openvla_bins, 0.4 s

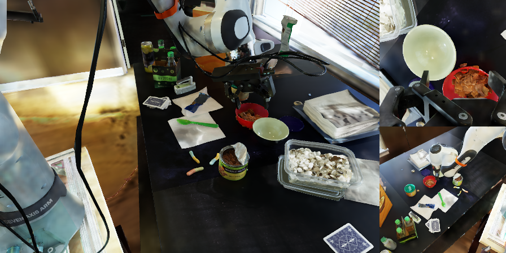R 204 -60 743, 30 82 49, -82 -4 58, 88. Camera 553, -3 -77 -64

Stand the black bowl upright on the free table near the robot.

128 128 128 128 128 128 255
